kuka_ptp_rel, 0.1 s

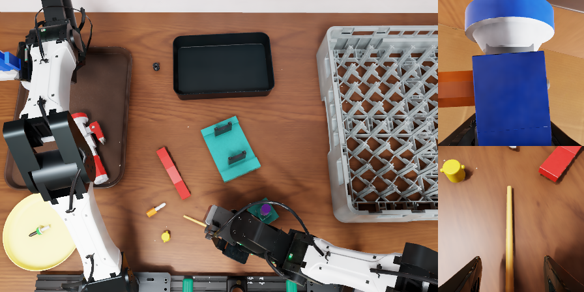R joints 67 83 21 16 0 -1, 133 46 41, 28 64 -72, 92 -39 1, 44. L joints 12 130 113 -50 -55 103, 468 500 170, 4 85 -52, -97 -8 -22, 37. Camera 29 38 898, 34 1 -94, 1 -100 0

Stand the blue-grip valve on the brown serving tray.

R: GRIP(44.0)
L: PTP_REL {A1 0.05, A2 1.54, A3 0.62, A4 0.46, A5 -0.28, A6 1.35}
L: GRIP(0.0)
